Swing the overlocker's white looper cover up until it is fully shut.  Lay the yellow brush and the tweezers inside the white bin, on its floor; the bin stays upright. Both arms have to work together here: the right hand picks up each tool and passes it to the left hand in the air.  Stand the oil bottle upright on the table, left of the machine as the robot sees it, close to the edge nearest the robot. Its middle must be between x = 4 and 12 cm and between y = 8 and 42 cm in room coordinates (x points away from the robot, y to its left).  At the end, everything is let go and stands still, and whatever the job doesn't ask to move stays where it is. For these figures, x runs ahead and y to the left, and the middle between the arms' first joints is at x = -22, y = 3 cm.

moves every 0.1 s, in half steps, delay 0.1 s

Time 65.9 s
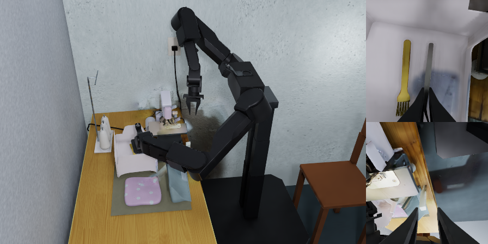C534 R509746635497594466600501493026e501640698 L443779606480582554594500534006e510732530

hold
L498500498500498500526
L498500498500498500526
L500500500500500500520
hold
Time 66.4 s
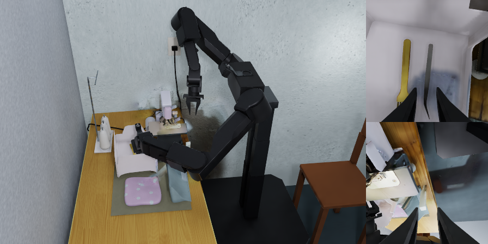C534 R509746635497594466600501493026e501640698 L443779606480582554594500535029e510733530

hold
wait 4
L509458495
L519416490
L537386492503502506500
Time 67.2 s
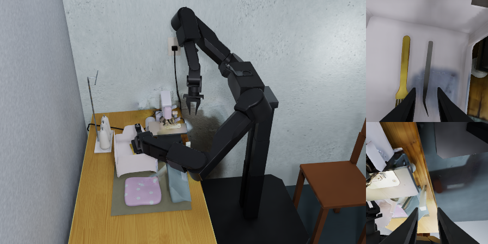C534 R509746635497594466600501493026e501640698 L445777605482583553593498535030e511732528

L542378480503500510500
L560392480503504506500
L566400485502506504500
L541430494502504504500
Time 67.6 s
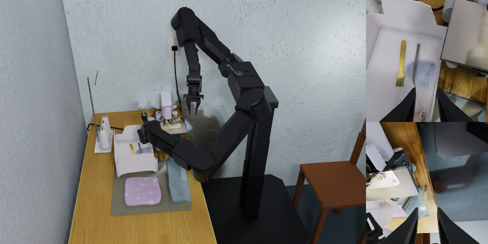C534 R509746635497594466600501493026e501640698 L454759601481583553593498536030e516725520

L514462499501504506500
L504486504
L502490502
L502490502
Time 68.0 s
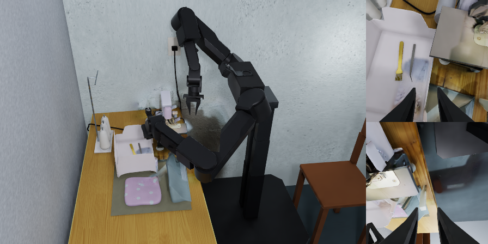C534 R509746635497594466600501493026e501640698 L457753600480582553594500535030e519722517

L500490502
L500490502
L498492500
L500494500
hold
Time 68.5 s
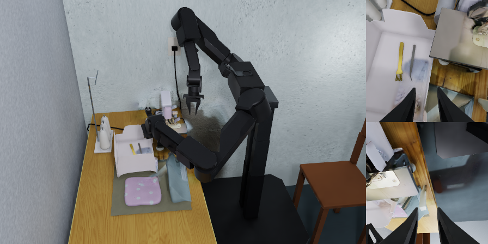C534 R509746635497594466600501493026e501640698 L457752600480582553594500535030e519722517

hold
hold
hold
hold
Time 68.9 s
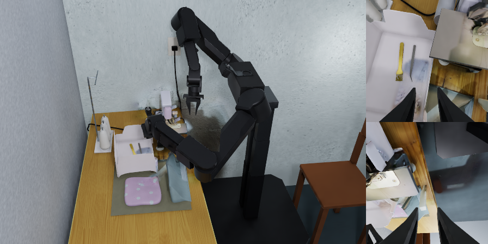C534 R509746635497594466600501493026e501640698 L457752600480582554594500535030e519722517

hold
hold
hold
hold
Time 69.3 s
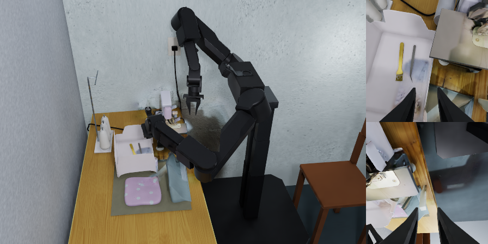C534 R509746635497594466600501493026e501640698 L457752600480582554594500535030e519722517

hold
hold
hold
hold
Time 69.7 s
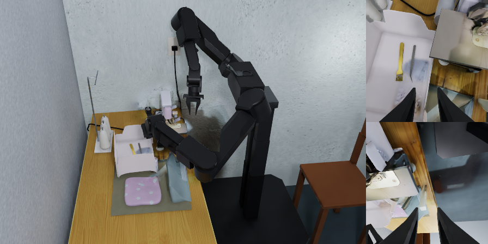C534 R509746635497594466600501493026e501640698 L457752600480582554594500535030e519722517

done
